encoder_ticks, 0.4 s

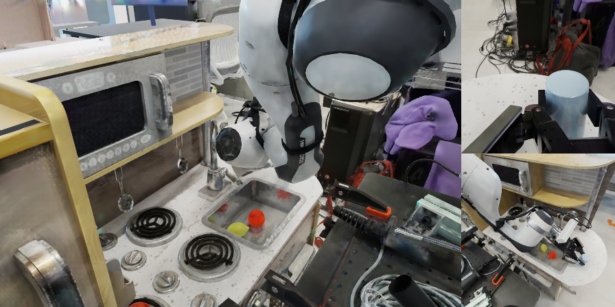R joints 21 80 -44 -93 -45 154 -41, 587 -347 69, 3 -88 -47, -100 -4 1, 43. Camera 223 405 524, 53 -70 -48, -80 -61 0
2289,2961,1550,993,1541,3798,1577,43

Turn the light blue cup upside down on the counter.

2321,3066,1530,1062,1548,3714,1650,4
